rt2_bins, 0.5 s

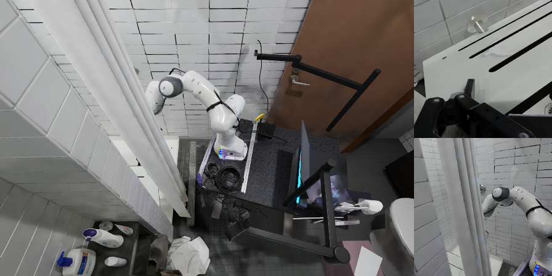R 512 252 -136, 23 59 -78, 95 -30 5, 85. Camera -79 699 1120, 16 -55 -82, -96 -27 0

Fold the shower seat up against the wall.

0 125 131 126 128 129 127 0
